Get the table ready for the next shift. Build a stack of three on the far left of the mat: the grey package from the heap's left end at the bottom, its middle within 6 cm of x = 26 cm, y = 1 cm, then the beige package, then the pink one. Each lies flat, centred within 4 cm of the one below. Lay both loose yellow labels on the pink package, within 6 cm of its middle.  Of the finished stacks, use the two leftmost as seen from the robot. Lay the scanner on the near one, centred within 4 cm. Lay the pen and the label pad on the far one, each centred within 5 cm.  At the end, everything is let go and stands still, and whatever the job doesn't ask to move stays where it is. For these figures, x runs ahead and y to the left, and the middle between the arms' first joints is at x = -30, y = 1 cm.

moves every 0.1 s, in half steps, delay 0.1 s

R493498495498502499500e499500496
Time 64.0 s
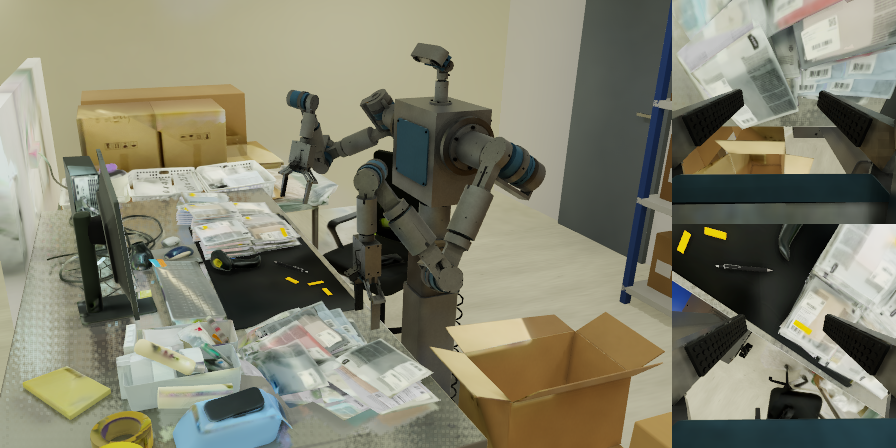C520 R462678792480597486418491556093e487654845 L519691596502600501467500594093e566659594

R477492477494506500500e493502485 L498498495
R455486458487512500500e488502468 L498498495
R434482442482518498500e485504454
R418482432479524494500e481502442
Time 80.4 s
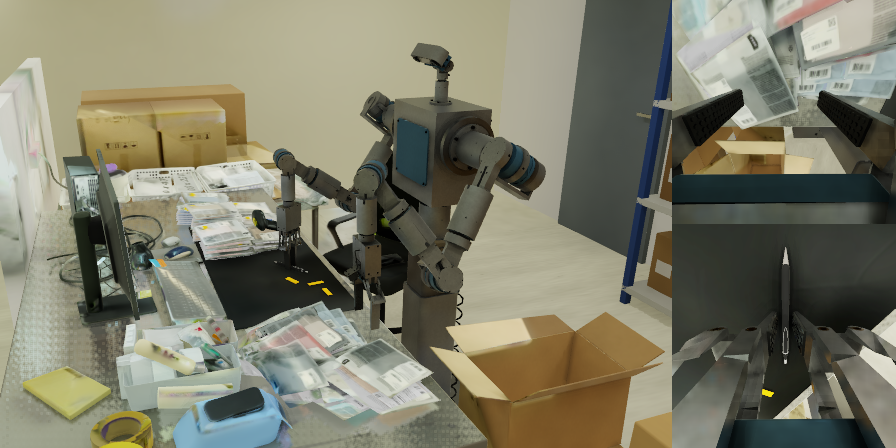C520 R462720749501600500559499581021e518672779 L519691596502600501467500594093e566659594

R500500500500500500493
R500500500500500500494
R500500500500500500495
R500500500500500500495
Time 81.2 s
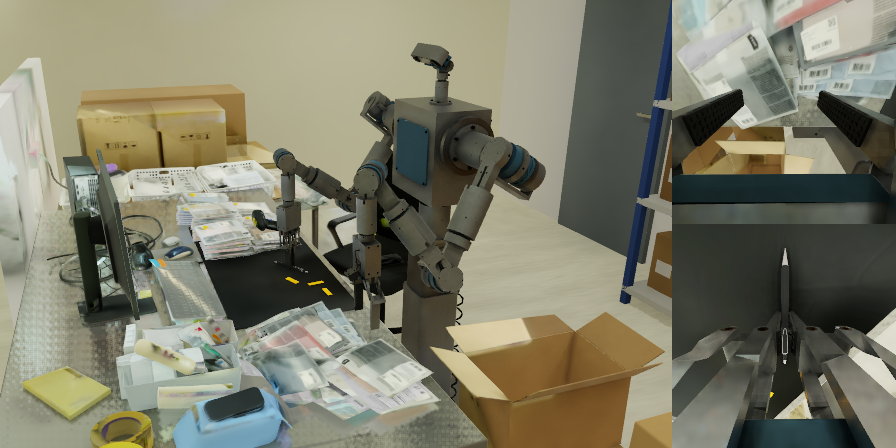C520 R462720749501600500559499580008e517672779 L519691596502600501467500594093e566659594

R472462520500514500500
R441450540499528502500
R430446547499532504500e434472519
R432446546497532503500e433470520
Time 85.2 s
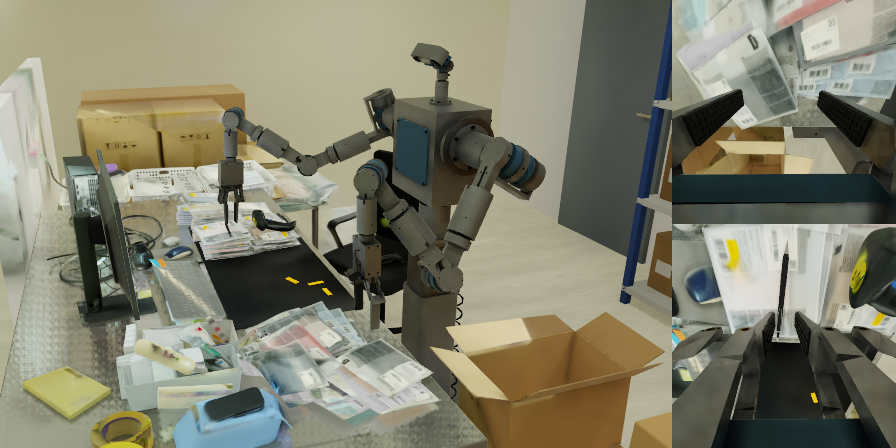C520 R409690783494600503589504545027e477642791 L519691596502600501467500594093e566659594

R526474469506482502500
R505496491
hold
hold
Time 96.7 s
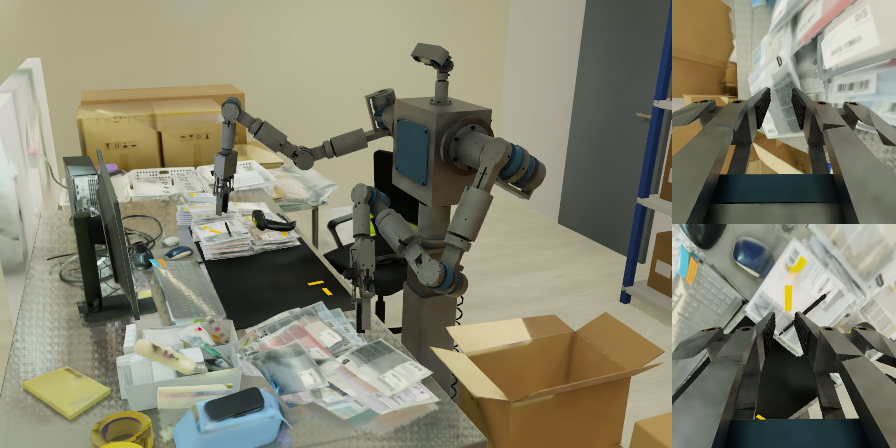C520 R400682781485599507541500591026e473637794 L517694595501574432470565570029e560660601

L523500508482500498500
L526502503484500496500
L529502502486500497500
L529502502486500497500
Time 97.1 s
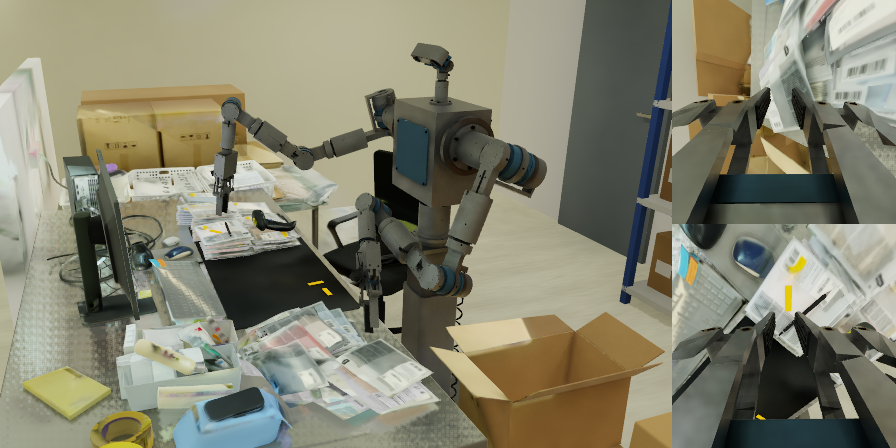C520 R400682781485599507541500591026e473637794 L522694597502564423472574561029e562666609

L531506503487498500500
L516504502492500499500
L516504502492500499500
L523504500490500498500e532522522
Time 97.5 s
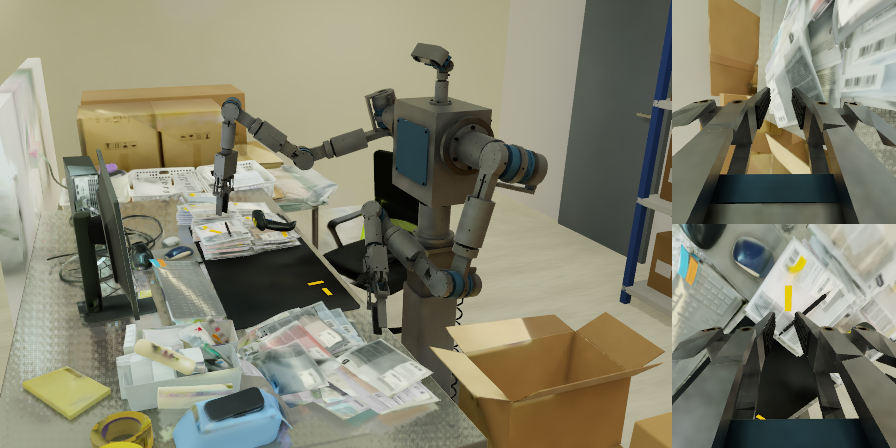C520 R400682781485599507541500591026e473637794 L527695597503556418473580554029e570674617

L527506501490500498500e535524521
L529506502490500498500
L527506501488502498500
L528506499488502498500
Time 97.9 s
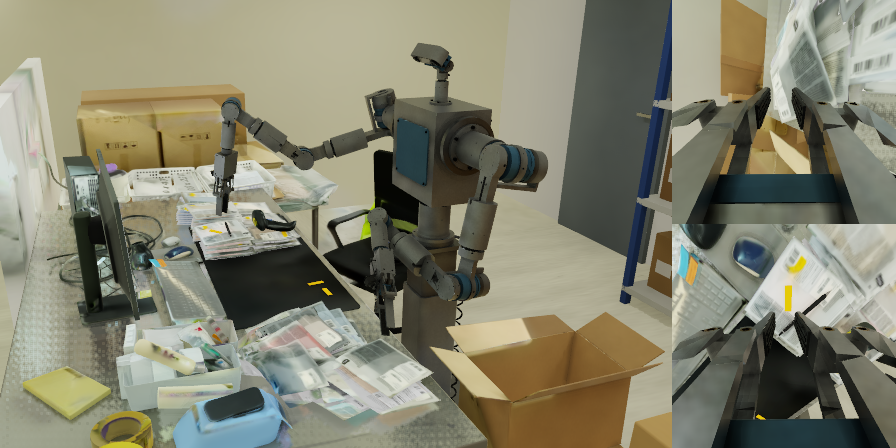C520 R400682781485599507541500591026e473637794 L533696597503550413475584548029e576678621

L521504501492500499500
L519508500494500500500
L522514499492504497500e543518517
L525516503491504497500e548520520
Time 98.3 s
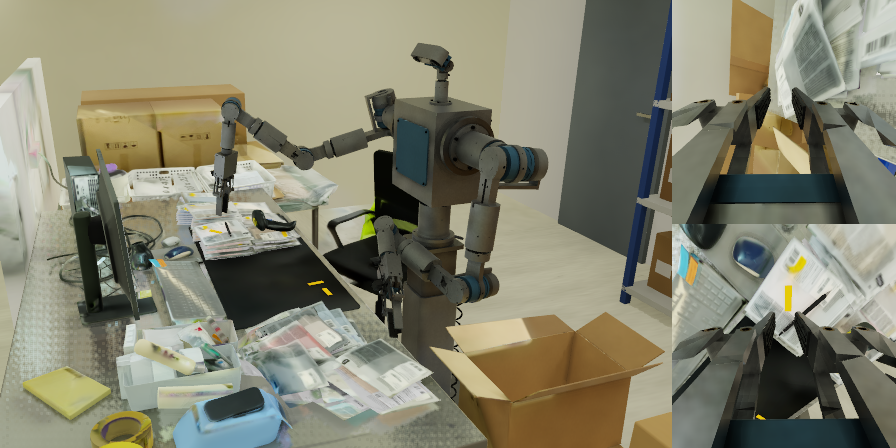C520 R400682781485599507541500591026e473637794 L538697597502544410476587542029e583681623

L525514503490504498500
L523514500491504497500
L523514500491504497500
L519512500492502497500e546512521
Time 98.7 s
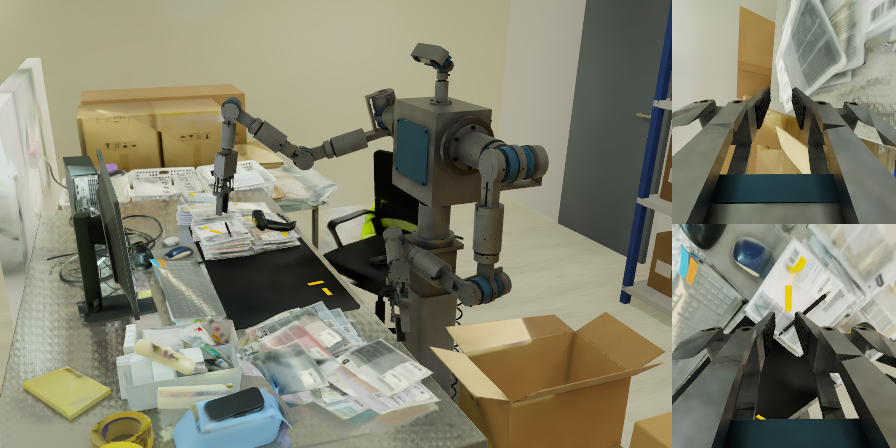C520 R400682781485599507541500591026e473637794 L543701598500537407479591536029e591684626

L513516500494502498500e544512524
L506520502494504500500
L504520501494504500500
L504516501494504498500
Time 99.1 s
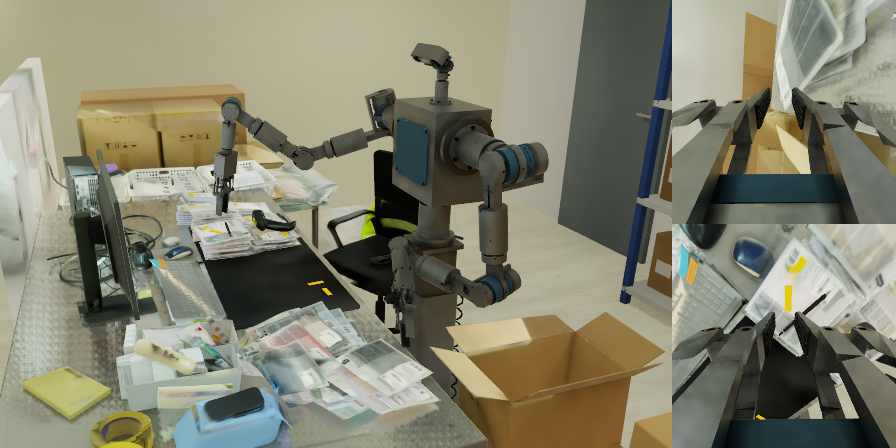C520 R400682781485599507541500591026e473637794 L545704598498532405481593532029e599686629

L504514501e539506529
L503512499496502499500e547506536
L504510499
L504510501498502499500
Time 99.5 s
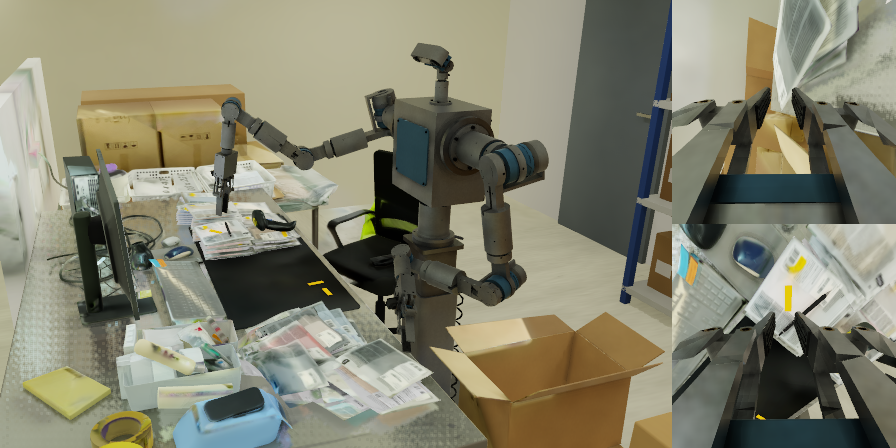C520 R400682781485599507541500591026e473637794 L545707597497529404482594529029e606687633

L502510501497504501500e530502524
L502508501496502501500e535502532
L502508501
L502508501498502499500
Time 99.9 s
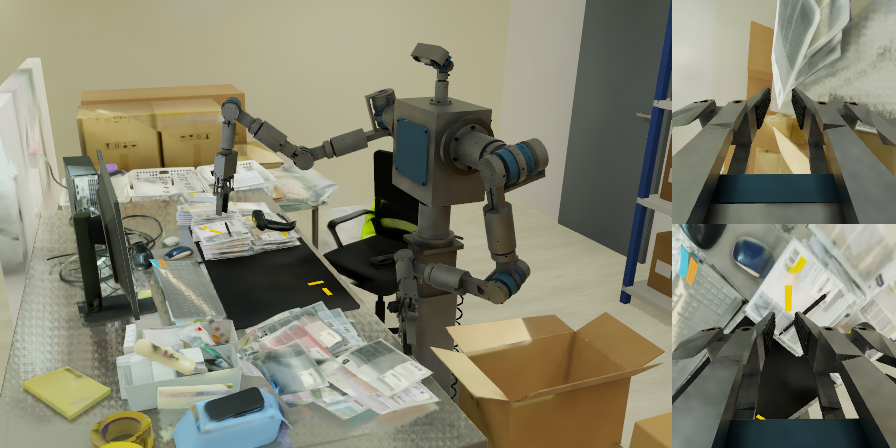C520 R400682781485599507541500591026e473637794 L546709597495527404483595527029e611687637

L502506501e524500521
L502506501e526498528
L502506501498500499500
L500506500
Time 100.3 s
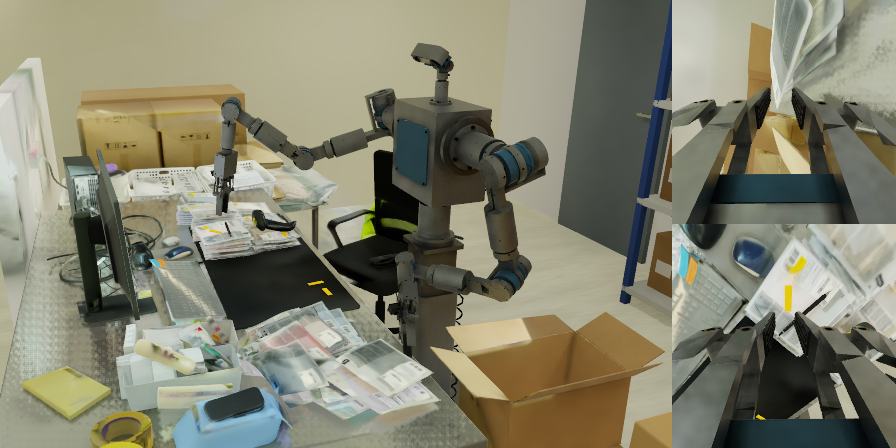C520 R400682781485599507541500591026e473637794 L546711598494526404483595527029e614687641

L500504500
L502504501498502499500e518498515
L502504501e519498518
L502506501
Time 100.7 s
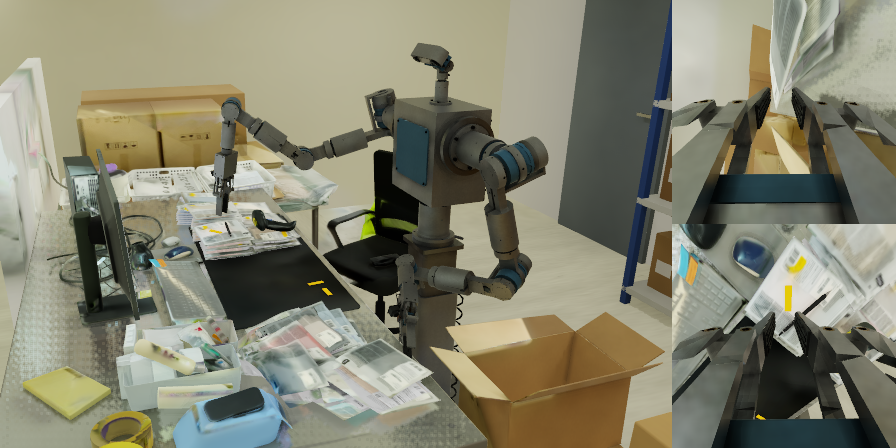C520 R400682781485599507541500591026e473637794 L546711598493525403484595525029e616687642

L500506500
L502504501498502499500
L502504501
L501504498
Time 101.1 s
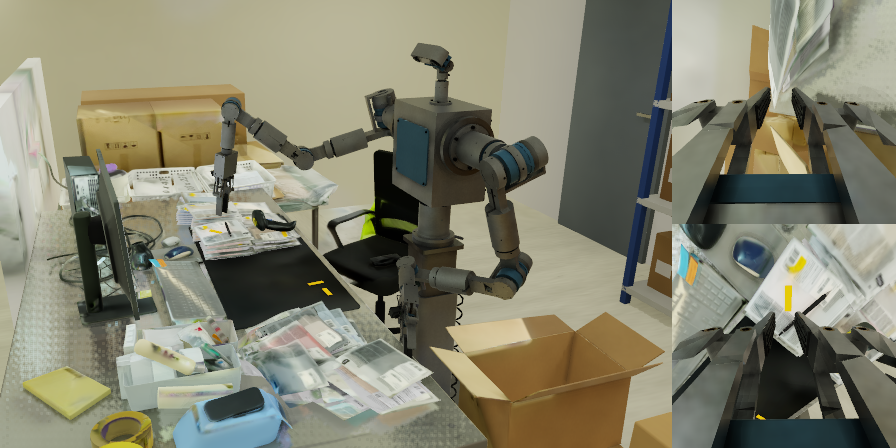C520 R400682781485599507541500591026e473637794 L546713598493524403484596525029e617687643

L500504500e510498512
Le510498514
hold
hold
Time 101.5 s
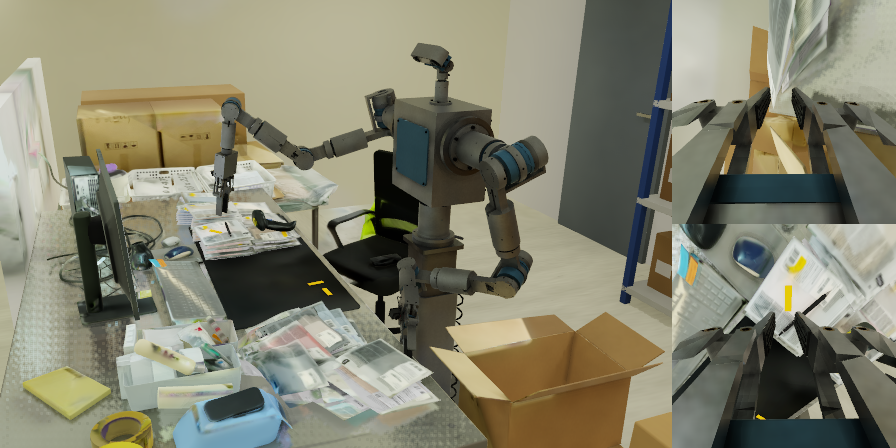C520 R400682781485599507541500591026e473637794 L546713598493524403484596525029e617687644

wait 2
L492502482e490502475
L475502446e464504428
L472498437e462502418
L484496467e481500459
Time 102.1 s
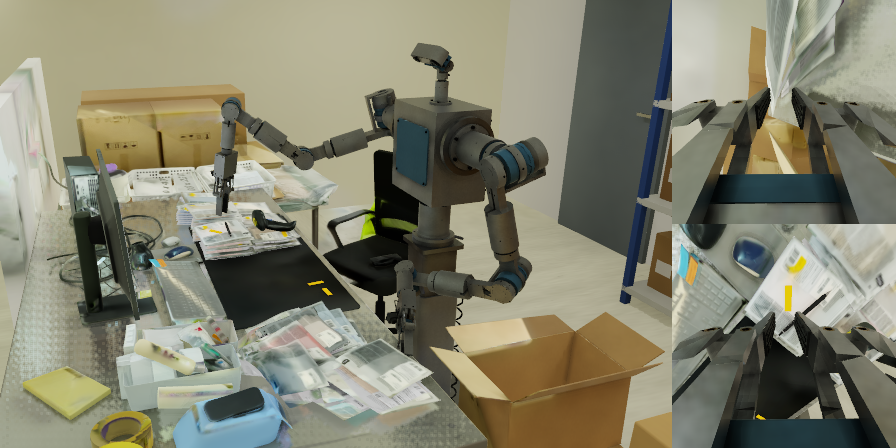C520 R400682781485599507541500591026e473637794 L543714591493524403485596525029e614687637

L496498494
hold
hold
hold
L500500500498500499470
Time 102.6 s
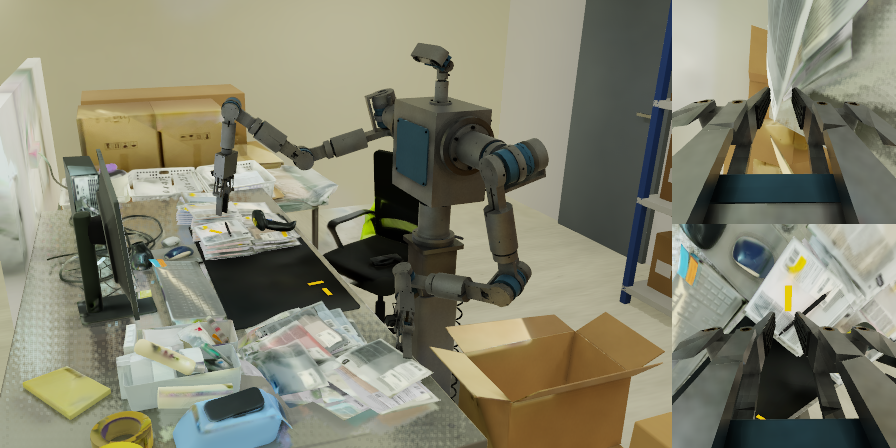C520 R400682781485599507541500591026e473637794 L543714589493524403485596525029e612687633

L500500500498500499470
L498498499499500502483
L498502499500502500489
L500502500500502500489
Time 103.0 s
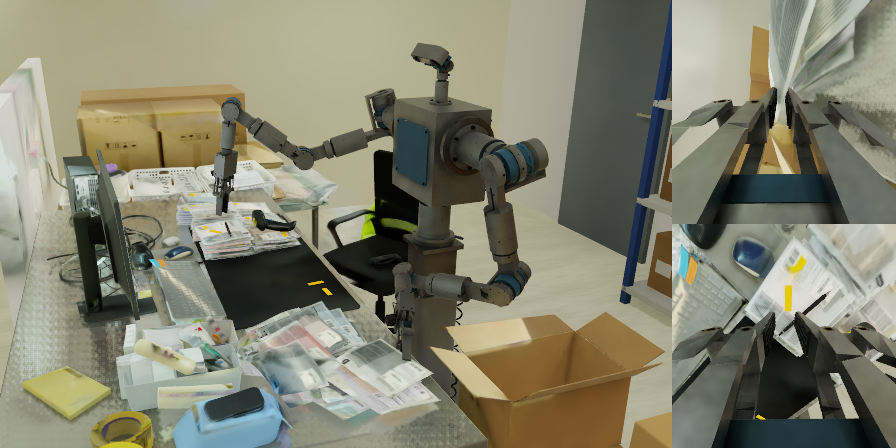C520 R400682781485599507541500591026e473637794 L543713589493523403485596524011e612687633

L500502500500500500489
L498488499487498502490
L500474500472496501490
L495468502474500495490
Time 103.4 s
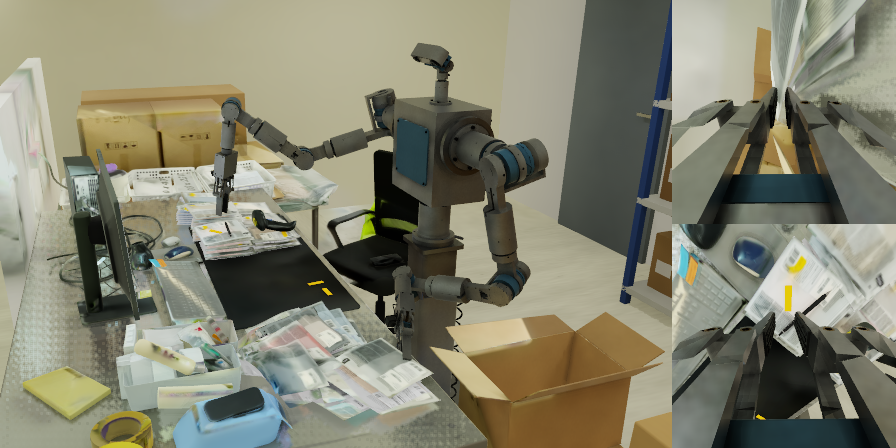C520 R400682781485599507541500591026e473637794 L543712589494517402484597517009e611687634

L487466506481504489493e495500515
L487466506483504488494e503500516
L489468507485504488494
L456458522491520490494
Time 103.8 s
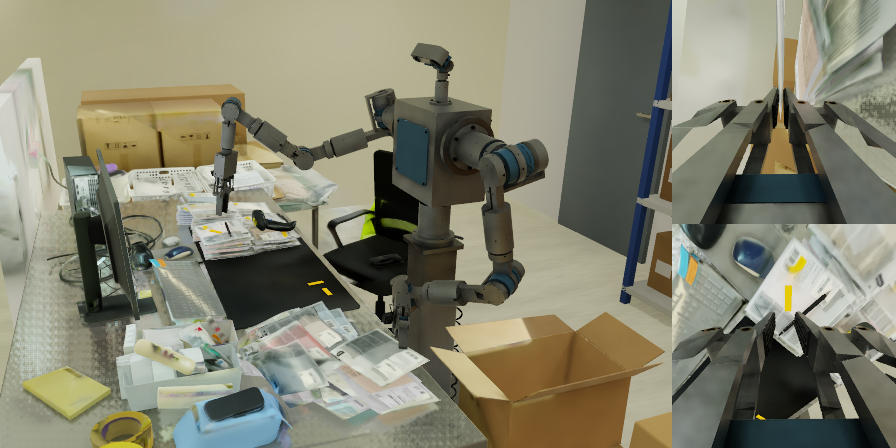C520 R400682781485599507541500591026e473637794 L540704589492502400491600502006e609687635

L424446539498534495494
L417442542499536497494e518500496
L417442542497536497494e524500504
L418442545499536497494
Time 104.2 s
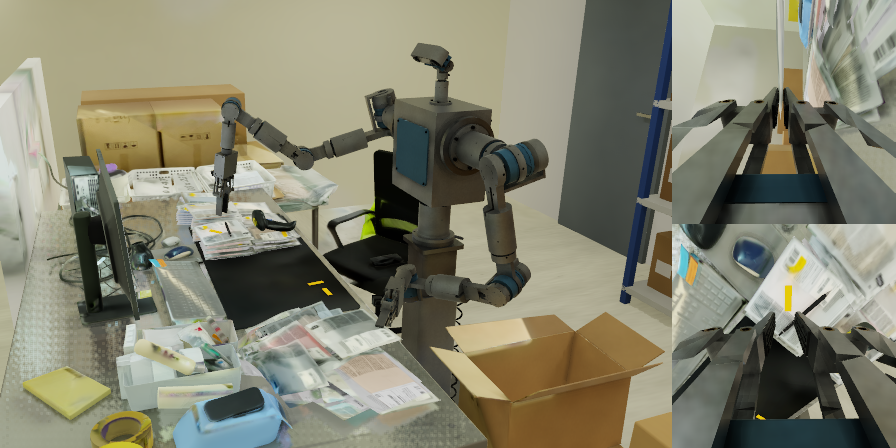C520 R400682781485599507541500591026e473637794 L524692597468499405496600501006e610687632

L416442544499536497494
L417444542499536497494e517498489
L417442542499536497494e522500497
L419444543499536497494
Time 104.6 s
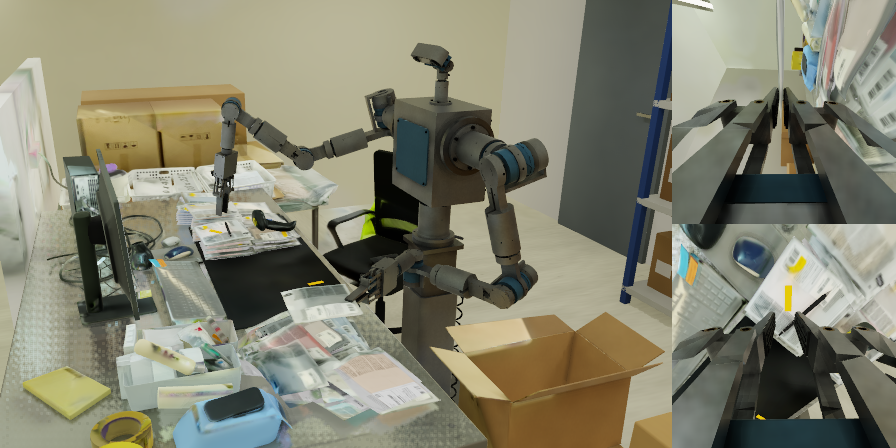C520 R400682781485599507541500591026e473637794 L506680607443500418499600501006e612687629

L418444545499536497494
L454468526499520497494e505500498
L490494505e514502516
L502506501
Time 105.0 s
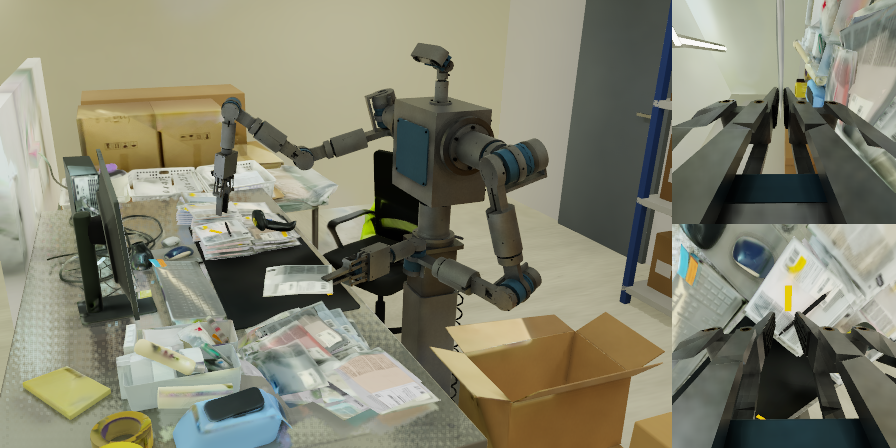C520 R400682781485599507541500591026e473637794 L493671614428500430500600500006e613686625

hold
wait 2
L484508514500504500494e496500501
L445526552499518497494e485500501
L404554601499536496494e472500501
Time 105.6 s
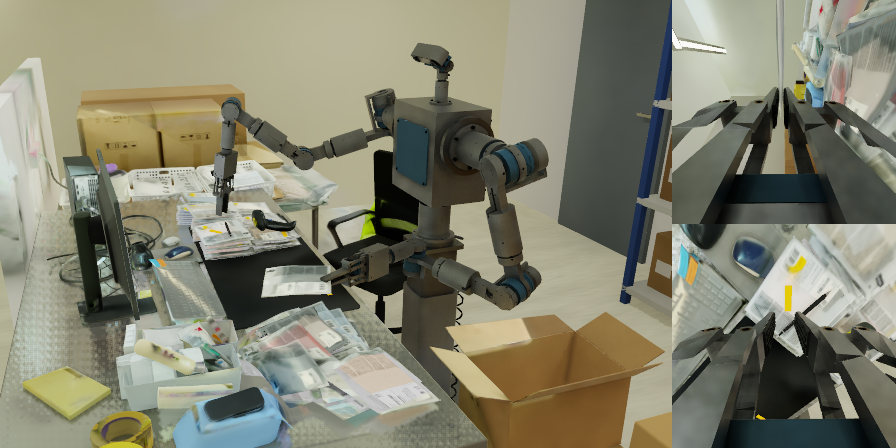C520 R400682781485599507541500591026e473637794 L490672617426500433501600499006e613686626

L384580639503546492494e464500500
L385600659505550487494e457498501
L400612659508550484494e457498501
L425612643508544484494e461496501
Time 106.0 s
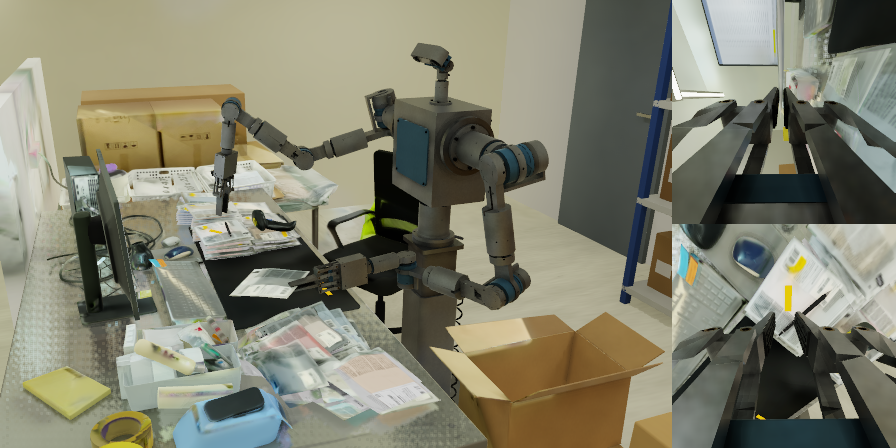C520 R400682781485599507541500591026e473637794 L467691647408508462509600501006e605686627

L452592610507534486494e468496499
L475556563505520491494e481498500
L490520522501506498494e491500501
L499504504
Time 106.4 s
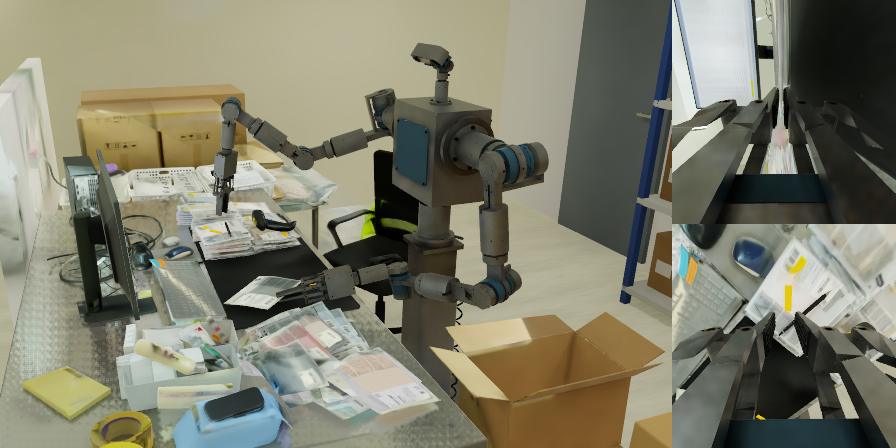C520 R400682781485599507541500591026e473637794 L458708667403518483518598503006e600686627

hold
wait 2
L498508499e511502510
L498528499e531506532
L502536501e535506538
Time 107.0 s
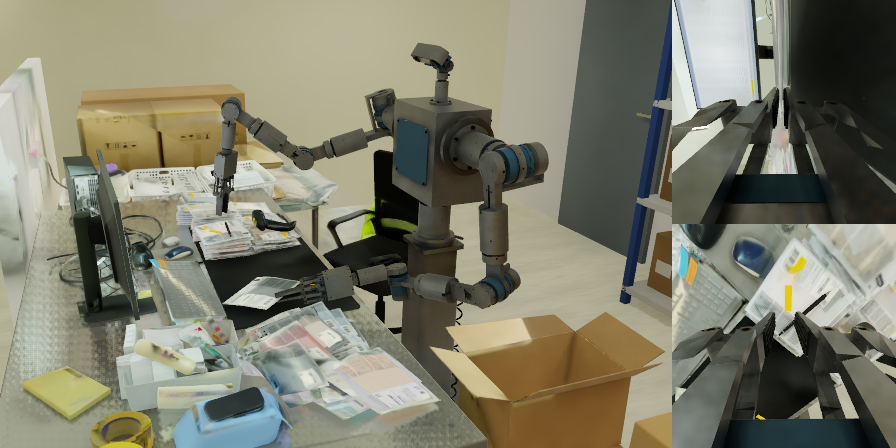C520 R400682781485599507541500591026e473637794 L457708667403517483517599502006e600686628

L504520501e519502519
L502504501
hold
hold
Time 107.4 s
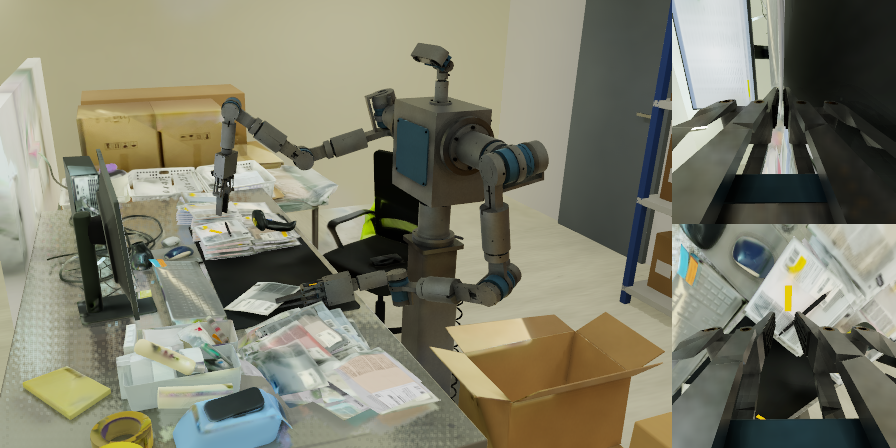C520 R400682781485599507541500591026e473637794 L457713667403517483517598502006e604687633

hold
L500504500502502490520
L502506501505502481520
L502508501507500479516e523502542
L501510503505500481500e517502548
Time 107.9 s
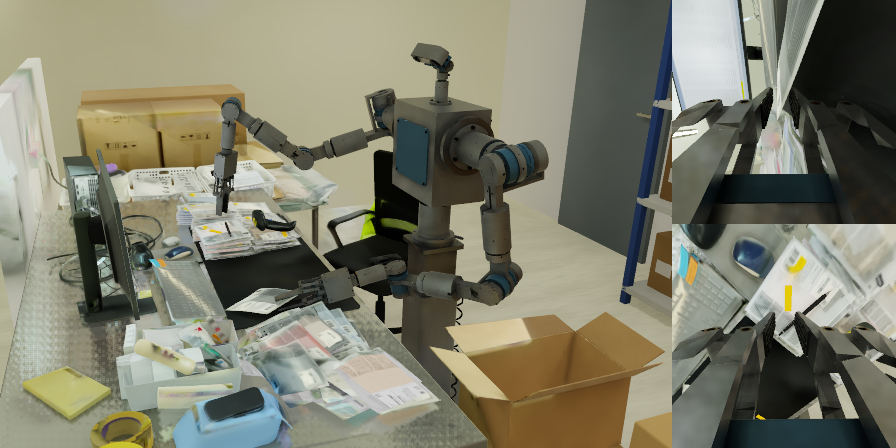C520 R400682781485599507541500591026e473637794 L457713667404524484524597503022e605687634

L513506505504498489500
L524502504
L528502504
L528500504
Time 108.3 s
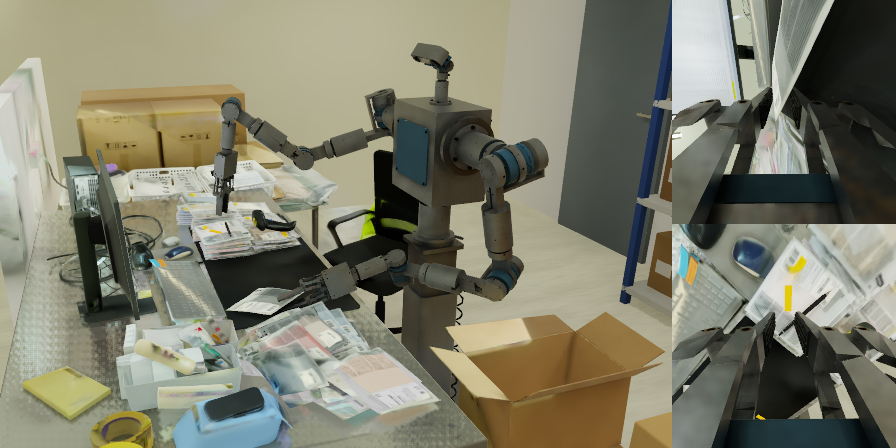C520 R400682781485599507541500591026e473637794 L460714669407533484533594506024e610687641

L528502504
L528502506e537498515
L528500506e539496521
L524502504
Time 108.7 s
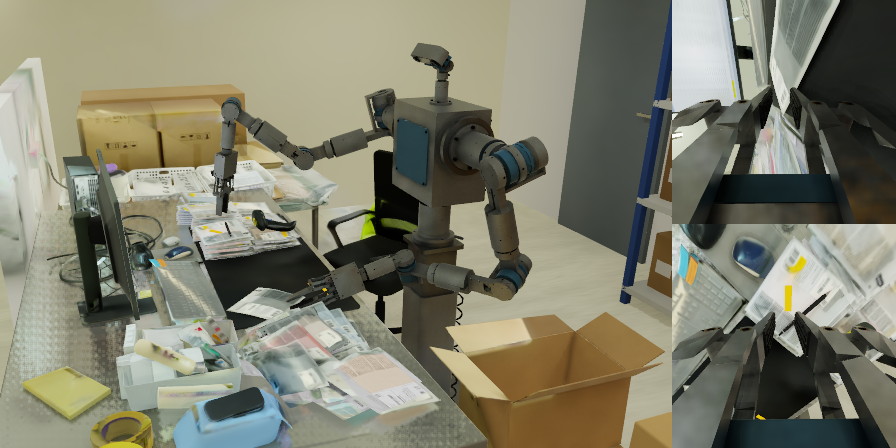C520 R400682781485599507541500591026e473637794 L466714669407533484533594505024e616687642

L512464502
L502424501
L504430465506490502500
L511448429508478501500e516494533
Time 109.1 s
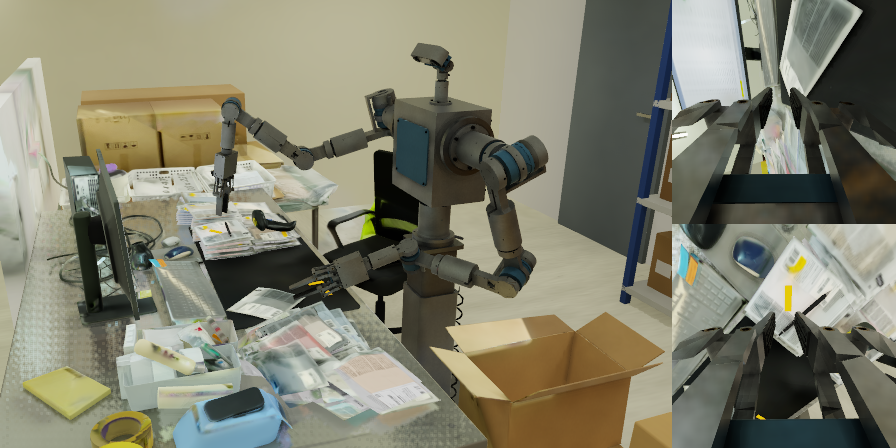C520 R400682781485599507541500591026e473637794 L468704668407533483532595506024e619686645

L514452420508474501500e510494538
L513450422510476502500
L511450421508476501500
L511450421508474501500
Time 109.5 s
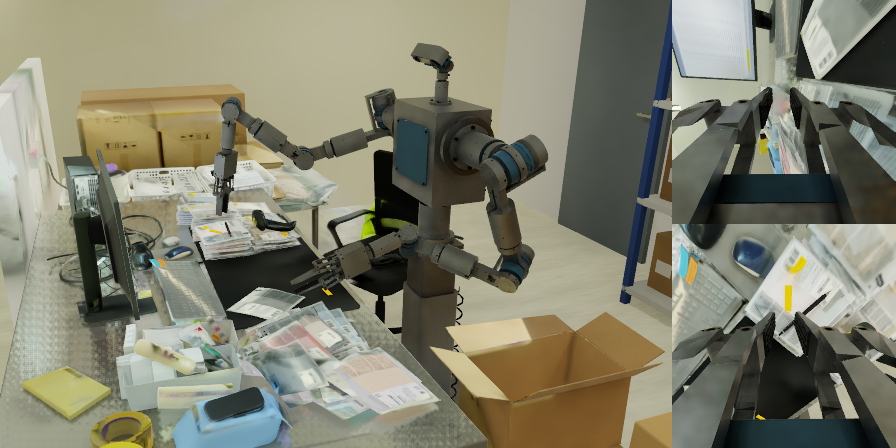C520 R400682781485599507541500591026e473637794 L471692651411533469529594517024e620686651

L513450422508476501500e468502507
L513450424508476501500e457504495
L509448422506476502500
L510448421506476502500
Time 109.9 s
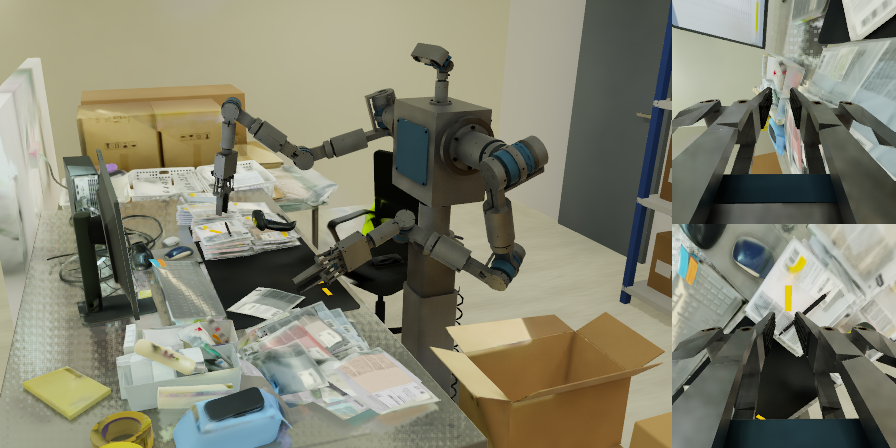C520 R400682781485599507541500591026e473637794 L474682634418536454525593528024e614686654

L507470456504486501500e464500493
L501492492e481504481
hold
hold
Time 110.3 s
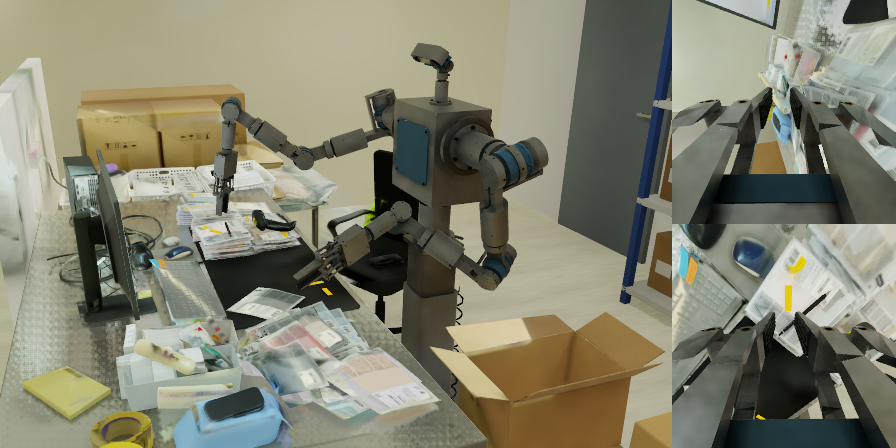C520 R400682781485599507541500591026e473637794 L475677626422536448521592532024e607686654

hold
L497530484505494493500e481502489
L495590443514482479500e445502459
L500620404517470472500e421498435
L507586415512472479500e435496445
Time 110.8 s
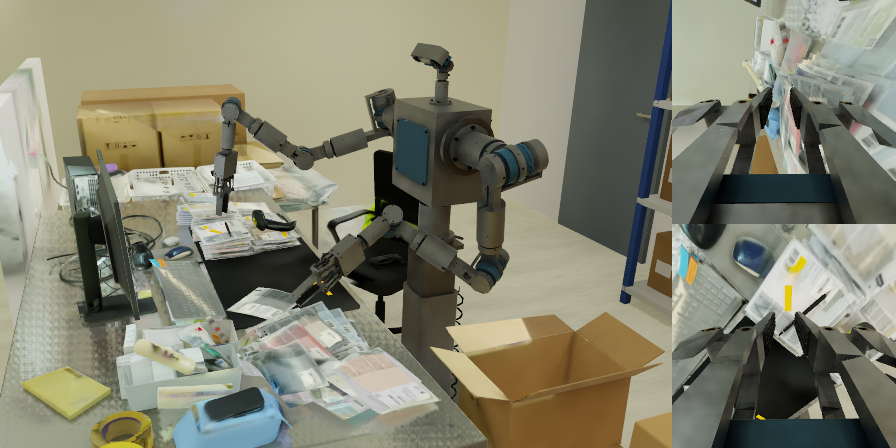C520 R400682781485599507541500591026e473637794 L475690618432547444527587541024e602686650

L505530463505488491500e470496476
L499502491
hold
hold
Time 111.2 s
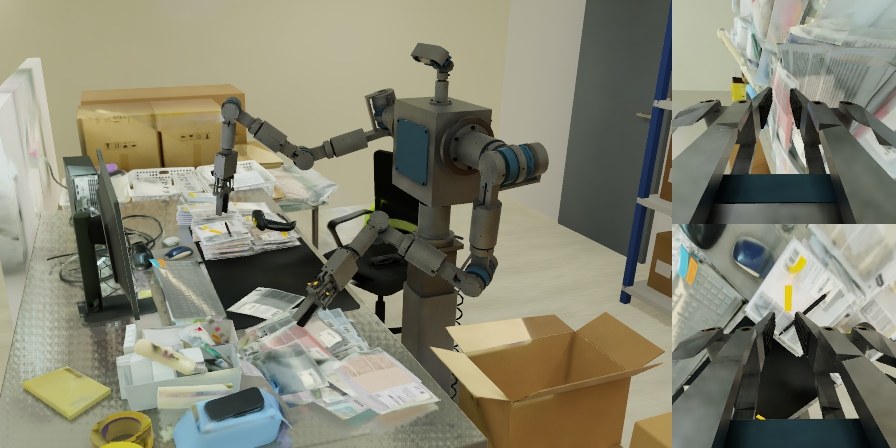C520 R400682781485599507541500591026e473637794 L475697610440554440529584547024e594685644

hold
L502502501
L502504501
L500506500e491500467
L500506500e489500460
L500502500
L502504501
L499506502
